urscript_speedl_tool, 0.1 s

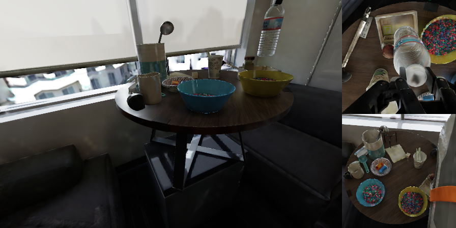R 406 -105 655, -12 99 1, -26 -2 -96, 29. Camera 202, -3 47 88, 100 6 0

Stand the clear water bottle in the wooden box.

speedl(in_tool([0.015, -0.004, 0.036, 0.00, 0.00, 0.00]), a=5)
rq_move(254)
